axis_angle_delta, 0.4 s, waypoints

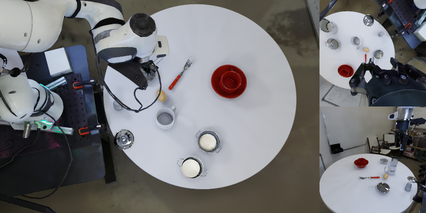R 408 36 329, -8 3 -100, -69 72 8, 64. Camera 399 -397 1415, 5 25 -97, 98 -19 0

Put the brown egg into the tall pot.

position: 6.5 -2.5 -13.1; rotation: -0.03 -0.09 1.00 30.6; gripper: 6.4
